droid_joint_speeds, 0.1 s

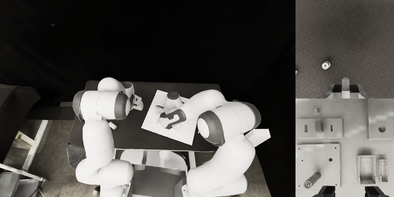R joints 3 13 19 -145 -13 155 95, 420 -65 102, 0 -2 -100, -29 -96 2, 36. L joints 2 21 -4 -136 4 159 53, 507 223 73, 2 0 -100, -24 -97 0, 9. Camera -145 49 1152, 57 4 -82, 7 -100 1

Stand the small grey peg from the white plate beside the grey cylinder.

[-0.23, -0.15, -0.03, -0.23, 0.18, 0.05, -0.40, 0.53, -0.20, 0.03, -0.05, 0.12, 0.03, -0.09, -0.25, 1.00]
